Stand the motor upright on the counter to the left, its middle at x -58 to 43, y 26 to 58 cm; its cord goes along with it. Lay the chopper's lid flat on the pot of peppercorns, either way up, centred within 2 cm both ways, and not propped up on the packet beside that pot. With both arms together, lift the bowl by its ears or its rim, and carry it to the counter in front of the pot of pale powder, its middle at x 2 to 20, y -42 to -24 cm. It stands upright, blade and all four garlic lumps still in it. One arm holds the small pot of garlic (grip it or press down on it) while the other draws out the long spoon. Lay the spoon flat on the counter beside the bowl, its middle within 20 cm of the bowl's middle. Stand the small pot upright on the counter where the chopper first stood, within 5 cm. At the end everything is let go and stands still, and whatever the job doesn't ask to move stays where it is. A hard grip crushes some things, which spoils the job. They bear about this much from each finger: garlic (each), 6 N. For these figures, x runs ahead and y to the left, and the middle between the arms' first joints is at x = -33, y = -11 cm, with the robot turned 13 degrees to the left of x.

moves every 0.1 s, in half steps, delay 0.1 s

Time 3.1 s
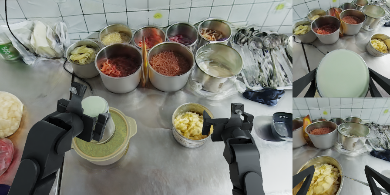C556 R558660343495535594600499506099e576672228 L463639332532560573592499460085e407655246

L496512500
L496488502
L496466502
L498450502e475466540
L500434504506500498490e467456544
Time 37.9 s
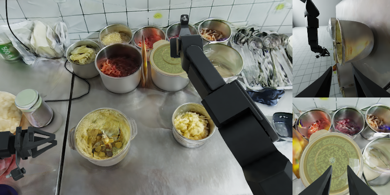C556 R530657409499576565600496506029e567626310 L428666321595520523481598495040e379626238

R450500446498472496500 L500504498
R454500447498472498500 L502504498
R458506445498476498500 L504502498
R458508443498476498500 L504502500
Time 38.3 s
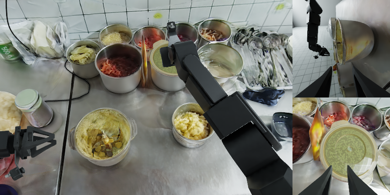C556 R520657399488577562597495524029e570631306 L427666321595521523480598495040e378625239

R452510442496474498500 L504504498
R452508442496474498500
R454508443496474498500 Le495488508
R456510443496474498500 Le495486508
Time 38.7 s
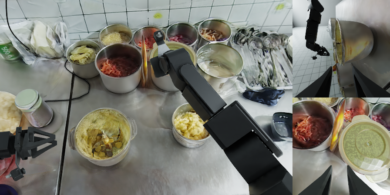C556 R509657388478579557591495541029e571635304 L428666321595520523480598495040e378624239

R458512443496474498500 L494500500
R458512443496474498505e499520484 L492496501
R456512443496476498505e497518486 L498496502
R452512440494476500500
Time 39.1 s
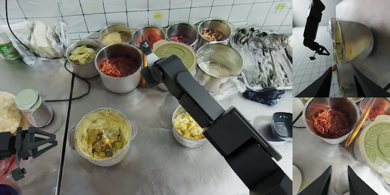C556 R500659378470581550582495557032e571637302 L428667321595521522480598495040e378623240

R442508438496472500500
R440506440496472500500
R442512436494474498500
R444512438496474498500 Le495488508
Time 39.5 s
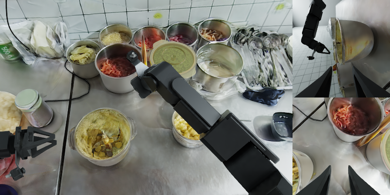C556 R490660367462583542571497570033e570639301 L428666321595521523480598495040e377623240

R444510438496474500500 Le495488508
R465508457496484500500
R471508464496486500500e498494506
R473508464496484498500e499490508
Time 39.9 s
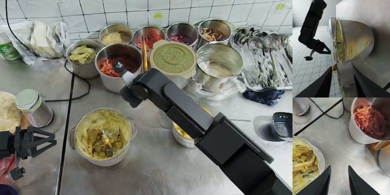C556 R481661358457584534560499580033e567640301 L428666321595521523480598495040e377621241

R474504470500484496500
R481494483500490500500
R483490485500492500500
R479490484502490500500
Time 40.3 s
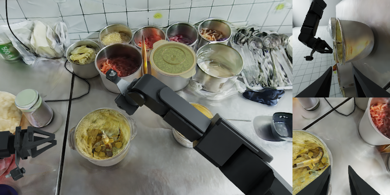C556 R478664353456585528554500584033e566639301 L428666321595521523480598495040e377621241

R481490485502490500500e501482514
R485492487502492500500e503480516
R492490495504494498500
R498494496502496498500 Le497490508
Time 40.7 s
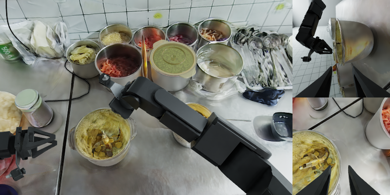C556 R473663349454585525549501587033e565638303 L428666321595521522480598495040e377621241

R498496496 Le497488508
R498494498 L494500500
R500494500e505486508 L492498501
R502494502e505486508 L496498504
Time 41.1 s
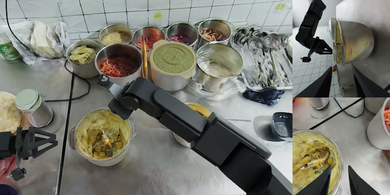C556 R472663348454585524548501588033e565637303 L428666321595521522480598495040e377620242

R504492504
R507492509
R508492507
R506494506
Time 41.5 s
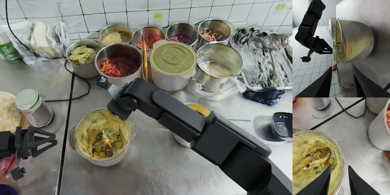C556 R472663347454585524547501588033e565636304 L428666321595521523480598495040e377620242

R504496504
hold
hold
hold
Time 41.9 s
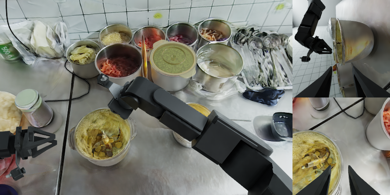C556 R473663348454585525548500588033e565636304 L428666321595521522480598495040e377620242

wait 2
R498516502 L520508503
R498530504 L537514509502502500500
R502532502 L538510505
R506540504494504498500 L544508505
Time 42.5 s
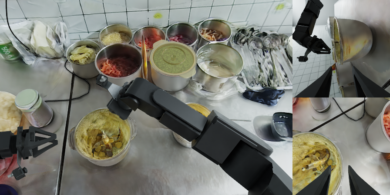C556 R471663348452584526546499589033e565636304 L428667322595522524478597495040e377620242

R506540502496504498500 L546512505
R506544500496504496500 L550510504500506496500
R504544494494504498500 L550506504500506496500
R504540494492504497500 L538502503500506498500
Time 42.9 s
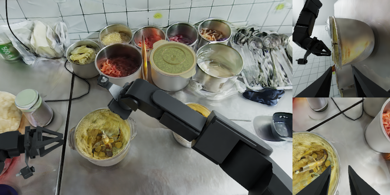C556 R472665350452584527547498588033e565636304 L433670323595522524478597495040e378622244

R502538494494502498500 L532500500502506498500
R502536494 L534500502
R503538492494502498500 L538502501
R503540492494502498500 L542502501500504496500
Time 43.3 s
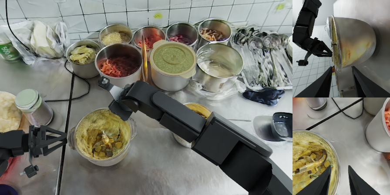C556 R472667350453584527548499588033e565637303 L435670324595523523478597495040e379623245

R503542492494502498500 L540502501500504496500
R505536492494502498500 L534500498502506496500
R505532492494502496500 L528498498502506496500
R503526492494502498500 L522498500
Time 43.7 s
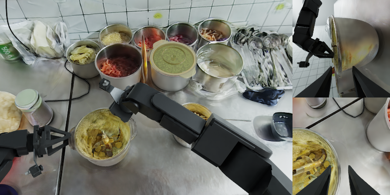C556 R472670350453584527548499588033e565637303 L438671324595522523478597495040e380624246

R503526492494502498500 L522498500
R502524494494502498500 L520500499
R502524494 L522500500
R500520494 L518500499
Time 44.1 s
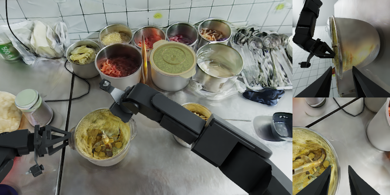C556 R473671350453584527549499587033e565638303 L439671325595522522479598495040e380625246

R496510494 L510498499
R496502496
hold
hold
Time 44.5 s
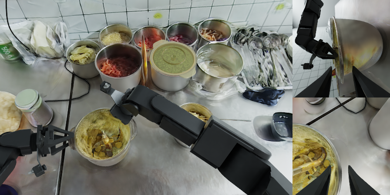C556 R472673349454585526549500587033e565638302 L440670325595521522479598496040e380625246

hold
R498500500500500500491 L500500500500500500491
R498500500500500500491 L500500500500500500491
R500500500500500500482 L500500500500500500482
R500500500500500500484 L500500500500500500482
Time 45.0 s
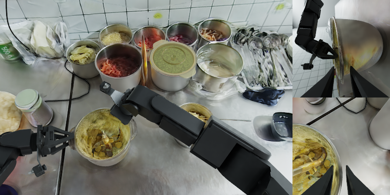C556 R472673349454585525549500587022e565638302 L440670324595521521479598496028e380625246

R502500500500500500487 L500500500500500500484
R502500500500500500491 L500500500500500500489
R502500500500500500495 L500500500500500500492
R502500500500500500495 L500502500498498500494
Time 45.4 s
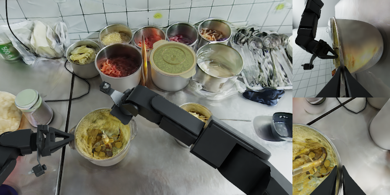C556 R472673349454585525549500587010e565638302 L440670325595521521479598496007e380625246

R502500502500500500495 L500502498498498500495
L500502498500500500495
R500484500 L500484500
R500466500 L498468500
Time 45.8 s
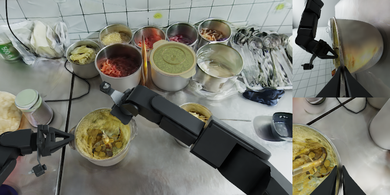C556 R472673349454585525549500587010e565638302 L441670325595521521479598496007e380625246

R498454502 L498456498
R492446501504498504490 L494448500
R492450505506496504490 L494456502
R491458509508496505490 L496468506
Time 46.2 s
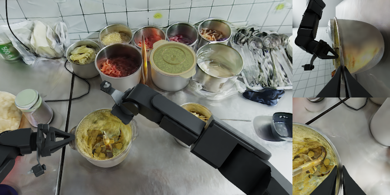C556 R474671348456587523550502587010e565638302 L442667323595522520479598493006e379623245

R491464509508498503490 L496476506
R491466507508498503490 L496478506
R491466507506498504490 L496478506
R491466507506498504490 L496480506
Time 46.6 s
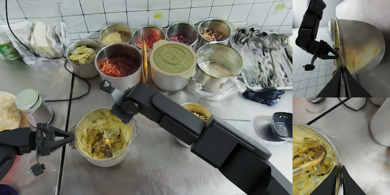C556 R474670348456587523550502587010e565638302 L442666323595522520479598494006e379622245

R493470508506498502490 L494484506
R494478504 L496490504
R496488502 L496498502
R496494500 L496502500
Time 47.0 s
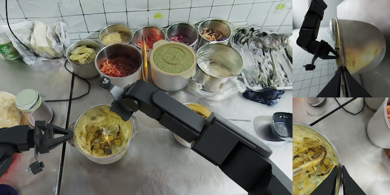C556 R473667349455586525549500587010e565637303 L442663324596521521480598496006e378622245

R496494500 L496502500
R496494500 L496504500
R496494500 L498504500
R498496500 L498504500
R498496500 L498504500
R498496500 L498504500
R498496500 L498504500
R498496500 L498504500
R498496500
R498496500
R498496500
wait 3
R519496489 L521500487
R540496479 L542498477
R559500466 L558500468
R561512456 L563508458
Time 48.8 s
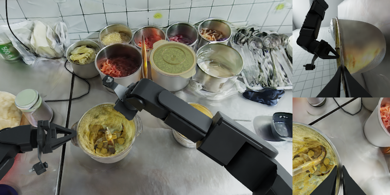C556 R478664348455585526549498587010e570637302 L446661323596520522480598498006e378621244

R564514452 L565510455
R562512452 L563508456
R561510454e570502471 L563506456
R561512454e572496471 L563506456
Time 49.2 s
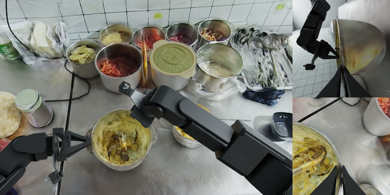C556 R490664342455585526549499587010e582639297 L458660317596520522480598498006e378623242

R563512454 L565506457
R565514455 L567508457
R569518455 L569512457
R571516455 L569512459
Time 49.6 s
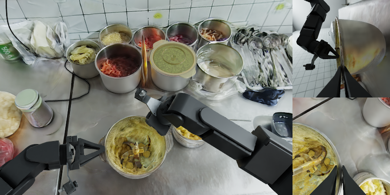C556 R501663335454585526549499587010e595638293 L470659310595521522479598499006e378624242

R571514457e573484461 L571510461
R569512459e573478461 L569510461
R571512461 L571510463
R573516463 L571510465
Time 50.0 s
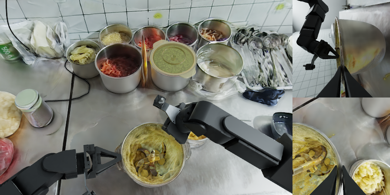C556 R514662329454585526548500587010e608634286 L482659304595520522479598499006e381628243

R575516463 L573512465494500500495
R575514465 L575510467
R574514469 L574510471
R576514471 L574510473
